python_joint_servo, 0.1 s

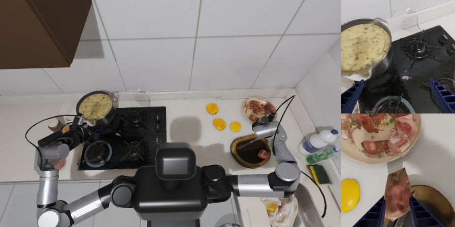R joints 108 -101 -102 -102 -87 51 -39, 358 -599 119, 44 -35 -83, -62 -79 1, 36. L joints 56 77 86 -114 122 62 111, 346 423 282, 75 -29 -59, -37 -93 -2, 103. Camera -128 -6 1214, 50 -1 -86, -3 -100 -1
right.servo_j([1.887, -1.759, -1.788, -1.785, -1.519, 0.884, -0.689])
right.gripper.move(0.036)
left.servo_j([0.981, 1.344, 1.497, -1.988, 2.122, 1.082, 1.944])
left.gripper.move(0.103)

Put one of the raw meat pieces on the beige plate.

right.servo_j([1.883, -1.938, -1.800, -1.540, -1.440, 0.838, -0.698])
right.gripper.move(0.025)
